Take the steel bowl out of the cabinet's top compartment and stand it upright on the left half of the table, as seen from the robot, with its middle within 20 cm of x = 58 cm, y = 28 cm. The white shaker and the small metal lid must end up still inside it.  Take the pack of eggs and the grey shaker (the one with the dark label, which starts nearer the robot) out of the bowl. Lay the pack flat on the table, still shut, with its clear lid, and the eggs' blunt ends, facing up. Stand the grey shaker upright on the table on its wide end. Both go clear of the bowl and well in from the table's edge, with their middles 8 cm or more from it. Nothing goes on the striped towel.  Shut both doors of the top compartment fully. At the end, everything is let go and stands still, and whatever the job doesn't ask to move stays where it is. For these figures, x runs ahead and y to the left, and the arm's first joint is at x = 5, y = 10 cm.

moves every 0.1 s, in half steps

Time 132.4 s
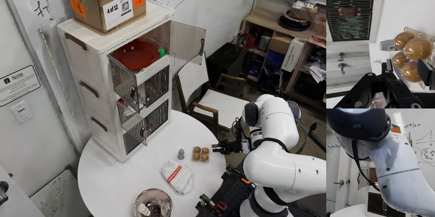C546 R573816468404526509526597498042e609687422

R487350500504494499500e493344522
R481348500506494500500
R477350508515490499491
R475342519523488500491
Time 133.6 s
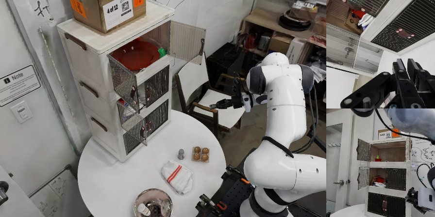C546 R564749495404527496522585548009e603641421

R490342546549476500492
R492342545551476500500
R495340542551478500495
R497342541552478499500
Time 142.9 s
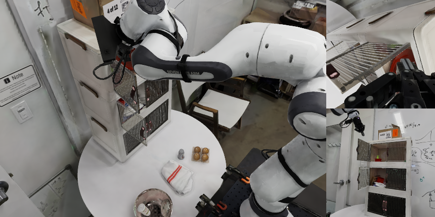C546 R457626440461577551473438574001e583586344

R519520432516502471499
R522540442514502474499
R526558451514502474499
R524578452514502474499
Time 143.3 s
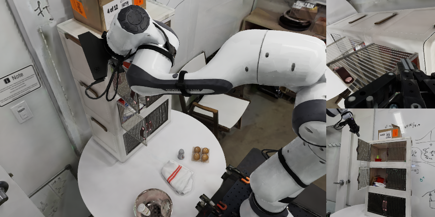C546 R453630428467576557464435567001e583586341

R528570465509504478499
R534580476508504480499
R539590491507504483499
R541604496506504485499
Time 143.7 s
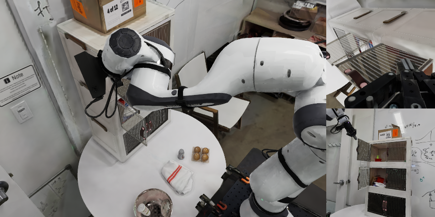C546 R453639423472575559460434564001e582587340

R561592517506500485499
R578576537506496487499
R574548538507496489499
R586528549511492488499
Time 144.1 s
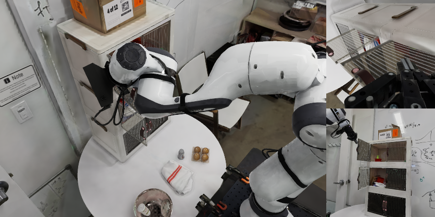C546 R457649426473576559458435564001e582586340

R597514554513488487499
R589510544511490488499
R595510550512486485499
R595512554513482483499
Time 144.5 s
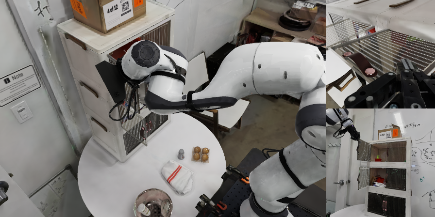C546 R463649433472574562454433559001e585586338

R592514553512480481499
R592516564514478480499
R587516569516474478499
R582516571516472478499
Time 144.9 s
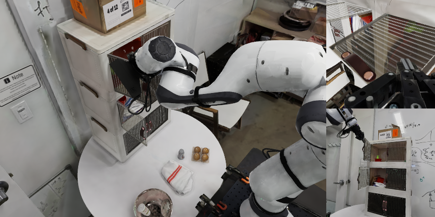C546 R472649445469571563443433548001e587586338

R573516578518472477499
R563518584518470477499
R551520582516470478499
R539524588516468478499
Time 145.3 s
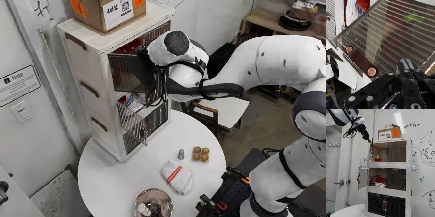C546 R478649457466568565433434534001e587586342

R527522592517468475499
R518520591518468477499
R503516596518468477499
R492514600518468477499
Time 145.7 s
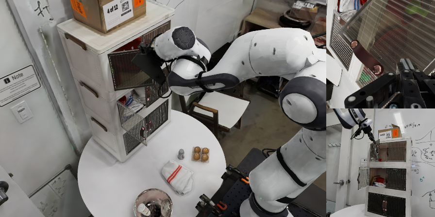C546 R479650468462566565425437520001e585586350

R486512596516470478499
R481512591516470480499
R475512587514470480499
R476512572513476483499
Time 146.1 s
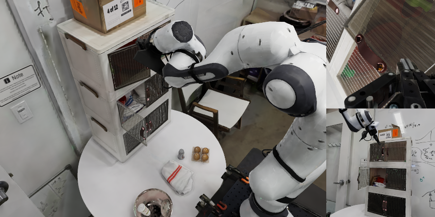C546 R476650480458564565419442504001e581588361

R480510558510480486499
R482508546508484487499
R486506541507486489499
R485506537507486489499
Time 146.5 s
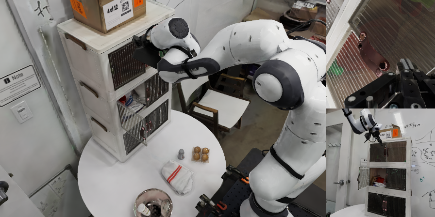C546 R471651488456563564416446495001e577591368

R484506535507486489499
R489508525505490490499
R498508518504492492499
R497508516502494493499
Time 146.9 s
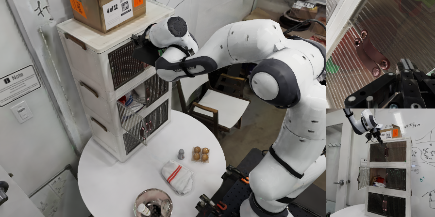C546 R470651490455562564415448491001e576592370

R497508516501494496499
R518496498501496496514
R540486480501496496505
R542482475501496496500
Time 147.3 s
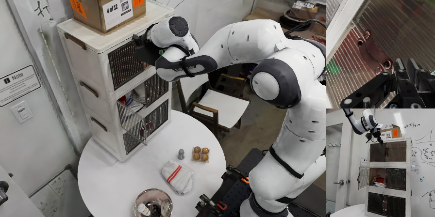C546 R471651490455563563415448492009e577591369

R566452446499496490527
R597436425495496485533
R625426402487496475540
R611448411489498474540
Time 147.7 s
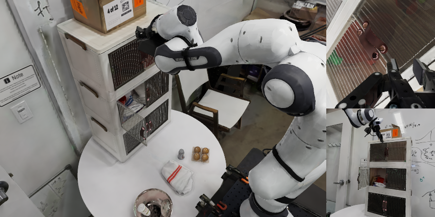C546 R477639485455565562415449492033e581588360

R614444402484498472540
R590478425488498477540
R571500448490496482539
R552518467494496487529
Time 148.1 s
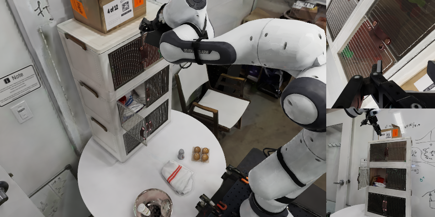C546 R485631476460569560412454494067e586586349

R543530477494496487519
R538532481494496489510
R536528481494496489500
R531518485497496492500
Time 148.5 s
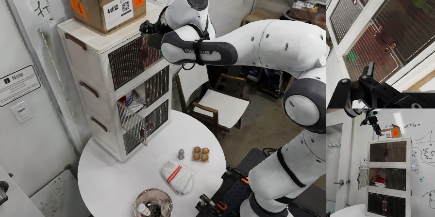C546 R488634475461572558410456494087e587586347

R523506488498498494500
R513500489
R506498494
hold
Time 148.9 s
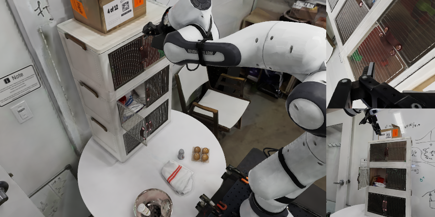C546 R490634473462573557409458494087e588586345

R497500503
R495502504
R495502504
R495502504
R495502504
R495500504
R495500504
R495500504
R495500504
R495498504
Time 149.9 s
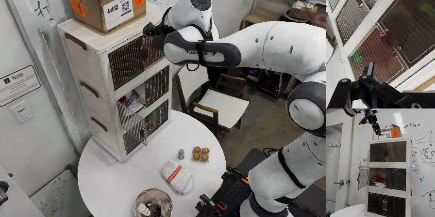C546 R490635473463573557409458494087e588586345

R495498504
R495496504
R495494504
R497496503
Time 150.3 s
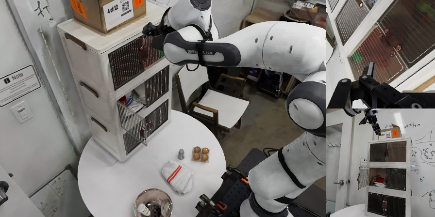C546 R490635473463573557409458494087e588586345

R497496503
hold
hold
hold
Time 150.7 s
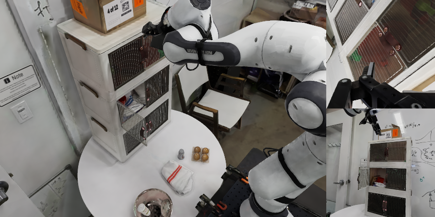C546 R490634474462573557409458494087e588586345

hold
hold
hold
hold
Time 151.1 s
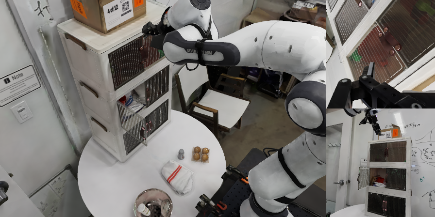C546 R490634474462573557409458494087e587586345

hold
hold
hold
hold
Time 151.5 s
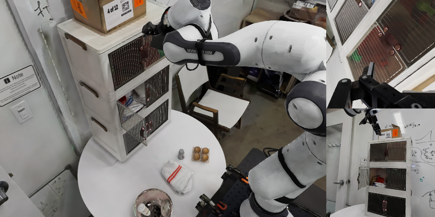C546 R490634474462573557409458494087e587586345

hold
hold
hold
hold
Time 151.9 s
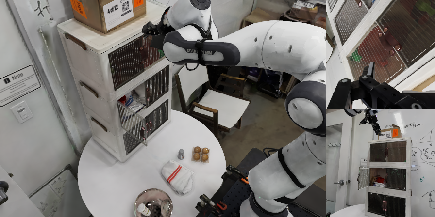C546 R490634474462573557409458494087e587586345

done
